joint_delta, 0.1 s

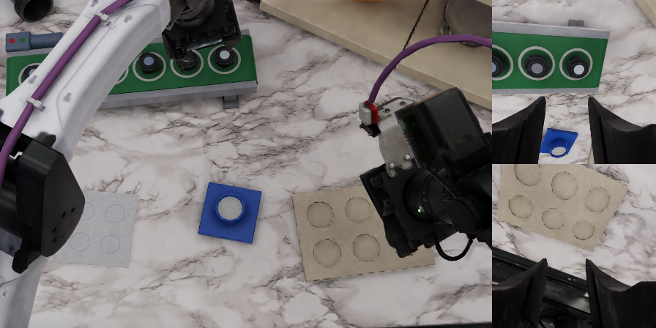R joints 28 77 58 -52 0 -2, 227 -180 117, 27 16 -95, 51 -86 0, 44. L joints -26 134 130 -63 -6 -41, 467 71 120, 40 -6 -92, 23 -96 17, 43. Camera 23 18 853, 35 0 -94, 3 -100 1

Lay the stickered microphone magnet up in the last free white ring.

R500500500500500500501 L498475484497508506501
